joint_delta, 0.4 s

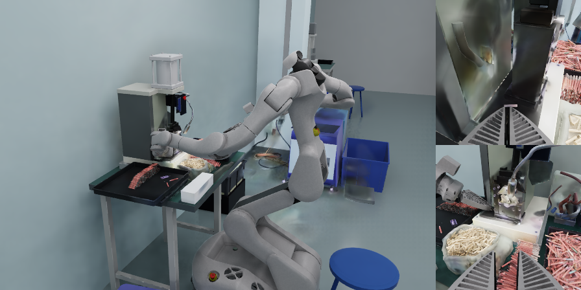R joints -136 -40 33 -157 47 -30 -4, 393 -208 162, 82 33 -47, 37 -93 1, 30. L joints 34 24 32 -68 -11 21 -54, 669 -12 70, 35 -77 -53, -91 -41 -1, 3. Camera -316 1663 825, 35 -87 -34, -93 -38 0

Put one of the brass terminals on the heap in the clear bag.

R500500500500500500500501 L612556460203489711563497
